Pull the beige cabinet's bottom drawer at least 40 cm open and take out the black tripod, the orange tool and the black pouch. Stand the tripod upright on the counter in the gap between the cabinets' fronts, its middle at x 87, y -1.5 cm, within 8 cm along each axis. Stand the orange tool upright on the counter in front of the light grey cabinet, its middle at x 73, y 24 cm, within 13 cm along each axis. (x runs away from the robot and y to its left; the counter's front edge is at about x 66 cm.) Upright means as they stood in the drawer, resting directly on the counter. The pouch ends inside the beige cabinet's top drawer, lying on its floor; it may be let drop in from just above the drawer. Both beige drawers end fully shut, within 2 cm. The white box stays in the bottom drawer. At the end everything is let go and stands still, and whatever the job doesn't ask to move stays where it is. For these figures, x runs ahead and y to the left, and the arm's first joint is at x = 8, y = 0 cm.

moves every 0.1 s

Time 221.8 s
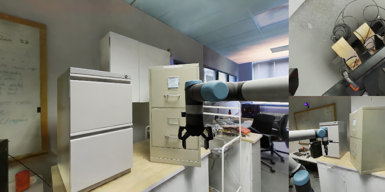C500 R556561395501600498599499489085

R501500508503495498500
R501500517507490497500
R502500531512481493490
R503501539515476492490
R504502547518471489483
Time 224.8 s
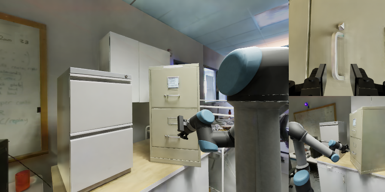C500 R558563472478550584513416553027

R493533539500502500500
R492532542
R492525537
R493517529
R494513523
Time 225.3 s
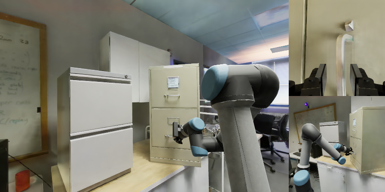C500 R554575488479550584513416553027

R496506513
R498502506
hold
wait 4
R500500503500500500493
R499500505500500500493
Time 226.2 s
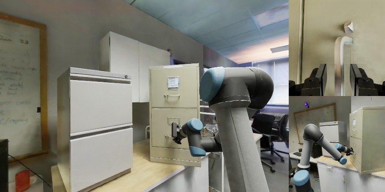C500 R554576490479550584513416553023

R499501504500500500488
R499501501500500500494
R500501498500500499488
R499500497500500500493
R497500488500500500486
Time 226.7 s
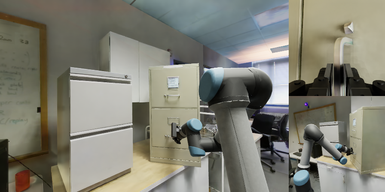C500 R553577490479550584513416553012

R495500480500500500488
R491499465500500500488
R489500457500500500488
R486500447
R485500442
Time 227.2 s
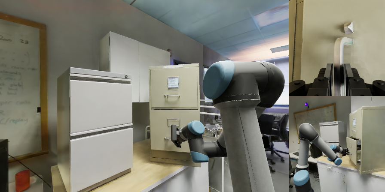C500 R549577473480550584513416552012

R486500445
R487500451
R490500465
R492500472
R495500485
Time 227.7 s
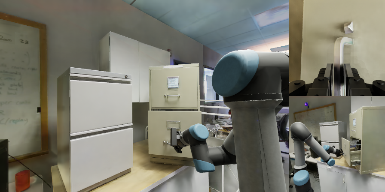C500 R545576457480550584513416552012

R497500492
R498500498
R498500498
R498500498
R498500498
R498500498
R498500498
R496500487
R493500475
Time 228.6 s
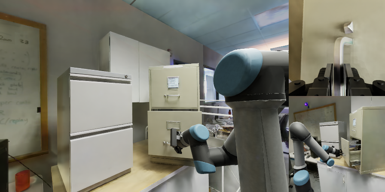C500 R545576455480550584513416552012

R488500457
R486500447
R483500435
R482500429
R481500425
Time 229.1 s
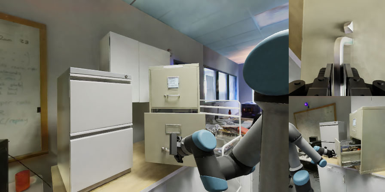C500 R538576427480550584513416552012

R481500425
R481500425
R481501426
R483501433
R485501441
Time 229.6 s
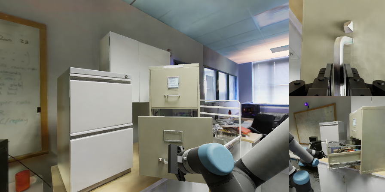C500 R530576395480549585513416552012

R489501456
R491501466
R495501483
R497501492
hold
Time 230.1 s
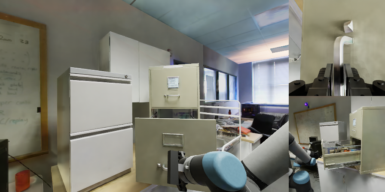C500 R528576384480549585513416552012

hold
hold
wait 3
R499501499499499500515
R499501499499499500515
R500495492499500500515
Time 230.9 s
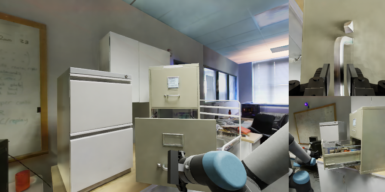C500 R528576384480550584513416553023

R502489486499500500508
R503476482497501500500
R502468483496501500500
R500454485493502501500
R500447487492502501500
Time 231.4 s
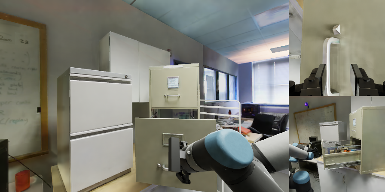C500 R528563377481556581514420558027

R498435490489503501500
R496429492488503500500
R496422499484505500500
R497420506482505500500
R501427522480507499500
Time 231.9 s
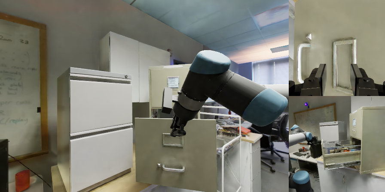C500 R526530376486574566518436575027

R504436533479508499500
R510454552477510498500
R513465563476510498500
R516480575476510498508
R517485578477510499508
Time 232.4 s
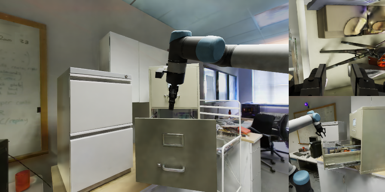C500 R531511403497593537529466589031

R519492579477510499527
R519494579478509499520
R517497570480508499539
R515498563483507500527
R512500545487505500530
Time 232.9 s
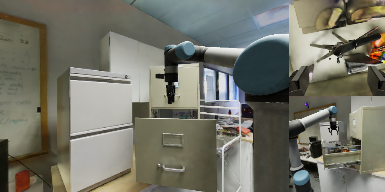C500 R538509436501600506541494591068

R510500534491503501522
R505501515496502500511
R503500506
hold
hold
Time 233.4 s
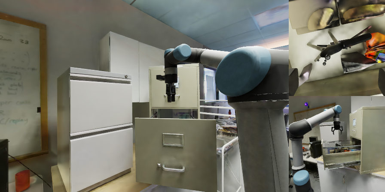C500 R540509442501600500543499590085

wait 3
R500502499500505500500
R500504499500511500500
R501508499500520501492
R501510499500526501492
R501514498500533500485
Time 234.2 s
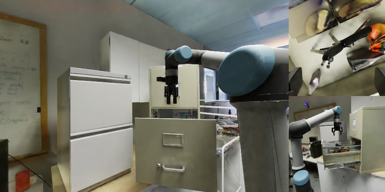C500 R540512441500600500566500575076

R500515498500536500493
R500518497500539500486
R500519497500539500493
R501523497500539500483
R501525497500538500489
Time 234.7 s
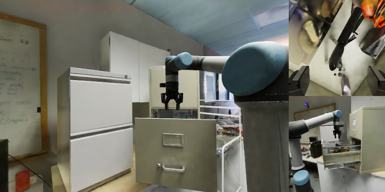C500 R541521440500600499597500523057

R500526496500534500490
R500526496500530500500
R500523496501522500500
R500521497501516500500
R500511498500508500500
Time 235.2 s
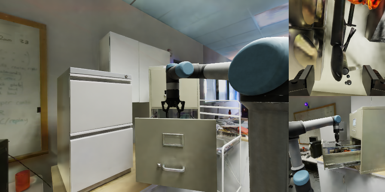C500 R541532438500600500599500485052

R500505499
hold
hold
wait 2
R499510500
R498521500500499500500
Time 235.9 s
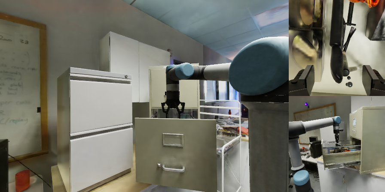C500 R541533438500600499599500483052

R498529500
R498529500
R499524500
R499520499
R499510499501500500490
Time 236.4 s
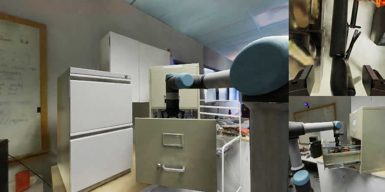C500 R540546438500600499599500484051

R499504500501500500490
R500499500500500500460
R500500499500499500460
R500500499500499500460
R500500500500500500470
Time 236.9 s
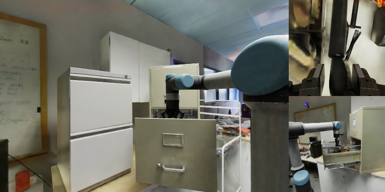C500 R540546438500600500599500484030

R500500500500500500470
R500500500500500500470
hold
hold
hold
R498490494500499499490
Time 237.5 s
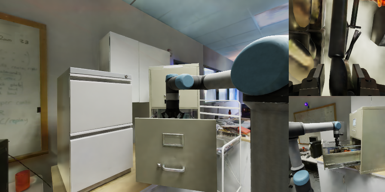C500 R540546438500600500599500484030

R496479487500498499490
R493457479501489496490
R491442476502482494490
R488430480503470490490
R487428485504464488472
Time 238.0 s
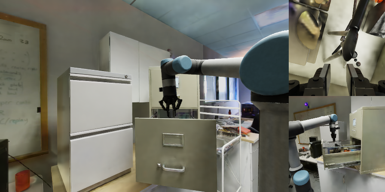C500 R536524429509600503599490511013

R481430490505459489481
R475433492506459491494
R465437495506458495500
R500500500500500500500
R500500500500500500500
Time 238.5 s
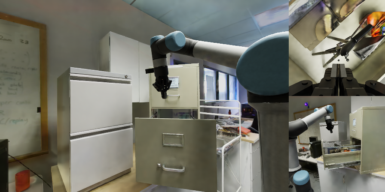C500 R529504427514598514584480551001

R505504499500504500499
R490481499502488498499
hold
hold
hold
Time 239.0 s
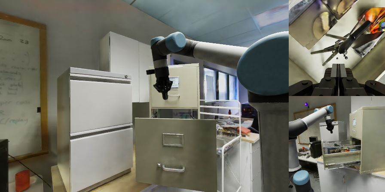C500 R528502427515598516582479553001

hold
R503508502500507502514
R505515504499513503511
R510528507498525506530
R513536509497532507519
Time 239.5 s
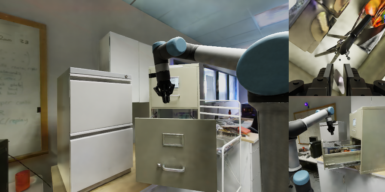C500 R531509429513599511592484536019

R517545511497540509539
R518548512497542509527
R517545511497540509521
R516541511497537508512
R512530508498527506500
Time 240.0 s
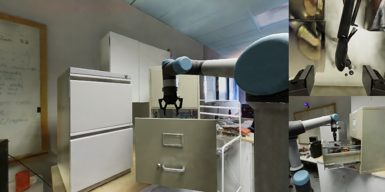C500 R538529434503600501597497476052

R509522506498520504500
R504510502499509502500
R502504500500504501500
hold
hold
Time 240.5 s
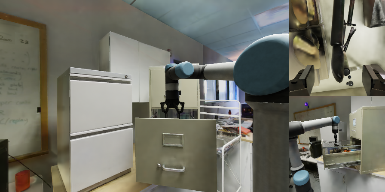C500 R539533435501600500593499464052

hold
hold
R500511500
R499521501
R499529500
R499528500
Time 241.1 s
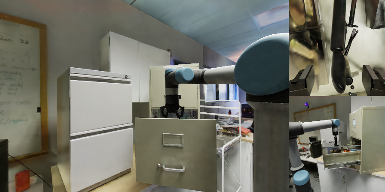C500 R539539435501600500593499464052

R499524500
R499520500
R500511500500500501490
R500504499500500501490
R500500500500500500460
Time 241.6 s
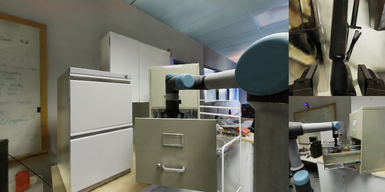C500 R539547435500600500593500464041

R499500499500500500460
R500500500500500500460
R500500500500500500470
R500500500500500500470
R500500500500500500470
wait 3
R498488495
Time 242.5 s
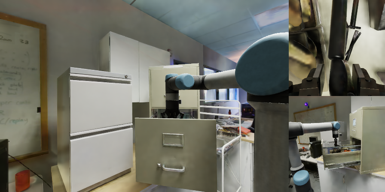C500 R539546435500600500593500464030

R497477489
R496454485500498500490
R497440485500496500490
R496425488502491497490
R496421491503488494490
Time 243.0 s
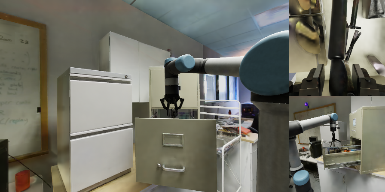C500 R538522429502600500595498470030

R493420492507480487490
R491421491510474482490
R486426490513468478490
R483430490514467478490
R471442491513464483490
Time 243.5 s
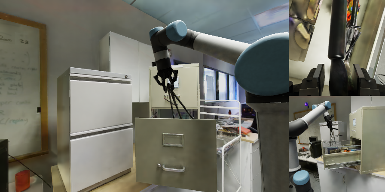C500 R532488425525594525595471511030

R462450493511461488490
R451466495506458496490
R445475497503458500490
R441486497500457504490
R440490498500457504490
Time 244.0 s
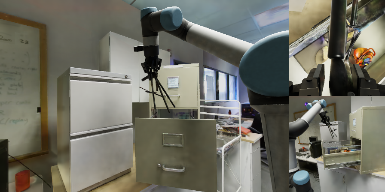C500 R511475423509590543572464560030

R441496497500457504490
R442499496501458503490
R446507495502459502490
R449514495502460501490
R457534496498464500490
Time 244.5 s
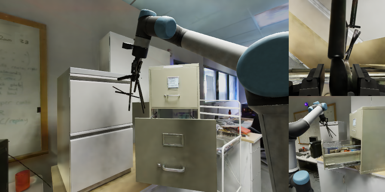C500 R484477421474589537515466593030

R463548497494468499490
R474567499489476498490
R481574500487481497490
R489581504487486494490
R492580507488487493490
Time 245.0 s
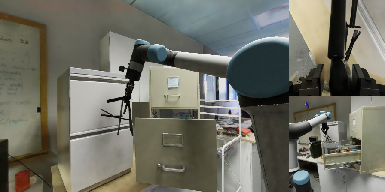C500 R473509420470595510480483596030

R496580514491487491490
R497579519493487491490
R500578526497487489490
R501575530499487488490
R503575533501487487490
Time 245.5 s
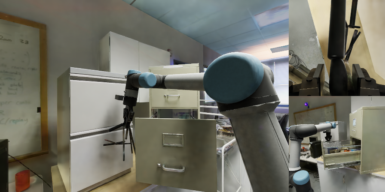C500 R473544431486599499458495591030

R504575533502487487490
R504575528502490490490
R503574522502491492490
R501561513501495495490
R501549508500497497490
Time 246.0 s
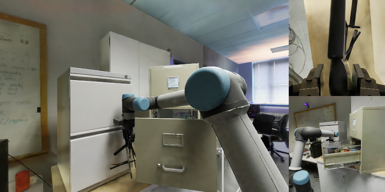C500 R474573441499600500446499584030

R500532503
R500524501
R500512500
R500506500
hold
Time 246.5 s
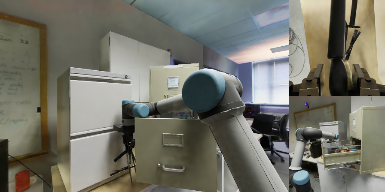C500 R474583442500600500446500584030

hold
R500501500500499500520
R500501500500499500520
R500488500500500500520
R500474500500500500514
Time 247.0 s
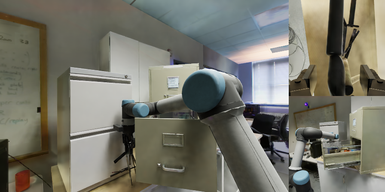C500 R474582442500600500445500584047

R500451500
R500437500
R505423493503506502508
R510419487506512503508
R518416477510520506519
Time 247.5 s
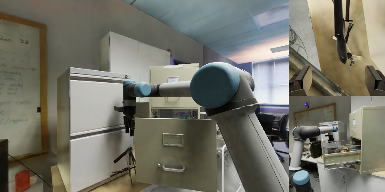C500 R476555440498600502451497587057

R522417473511523507512
R530432477510524507527
R535446485508523504516
R547472500504521501515
R556488511501520498500
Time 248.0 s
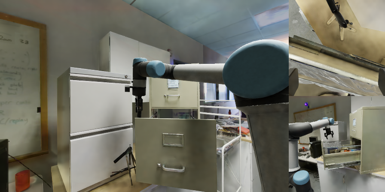C500 R493527433496598518488482598085

R566513527497517495500
R569526535494515494500
R571538541492512493500
R570540542492511493500
R570542542492511493500
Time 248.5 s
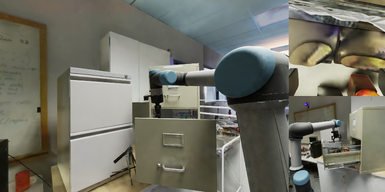C500 R524540450508599508509491599085

R570543541492512493500
R564540537493511494500
R557537533494510495500
R542527524496507497500
R532520517497506498500
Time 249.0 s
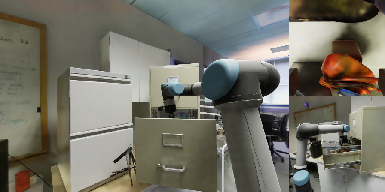C500 R549556465516599497524499597085

R515510508499503499500
R507505503
hold
hold
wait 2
R504510500498497494500
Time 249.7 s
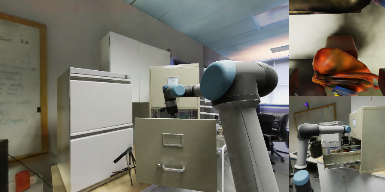C500 R552558467518598496526500597085

R508520499497495488500
R509528499496496485500
R508528498496498486500
R505525499497500489500
R504522498498500491500
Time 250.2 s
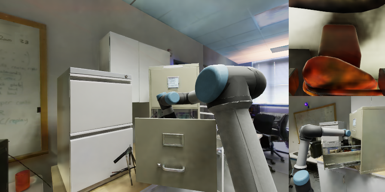C500 R556569466537593492522500598085

R502519498499500494500
R502519499498500496500
R501512499499500498487
R500506500499500499487
R500501500500500500460
